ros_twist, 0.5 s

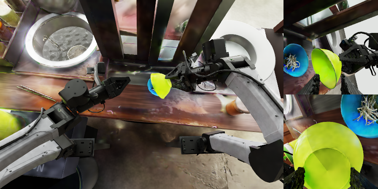R 254 -141 189, 10 74 -67, -39 -59 -71, 54. L 236 41 234, 55 -81 -21, -24 -39 89, 27. Camera 7 -2 730, 33 -3 -94, -2 -100 2

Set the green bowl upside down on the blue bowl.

right_twist: {linear: {x: -0.038, y: 0.034, z: -0.028}, angular: {x: -1.08, y: -0.22, z: 0.15}}
right_gripper: {position: 0.014}
left_twist: {linear: {x: 0.032, y: 0.269, z: -0.077}, angular: {x: 0.62, y: 0.56, z: 0.83}}
left_gripper: {position: 0.048}
